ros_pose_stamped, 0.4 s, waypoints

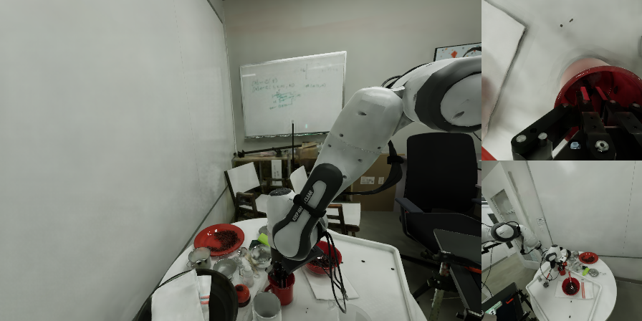R 618 62 54, 1 1 -100, 44 90 1, 8. Camera 394 566 632, 56 -79 -24, -82 -56 -8
pose: {position: {x: 0.6175, y: 0.0620, z: 0.0543}, orientation: {x: 0.228, y: 0.974, z: 0.006, w: 0.003}}
gripper: {position: 0.0080}

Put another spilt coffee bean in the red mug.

pose: {position: {x: 0.6183, y: 0.0643, z: 0.0587}, orientation: {x: 0.233, y: 0.973, z: 0.001, w: -0.001}}
gripper: {position: 0.0003}
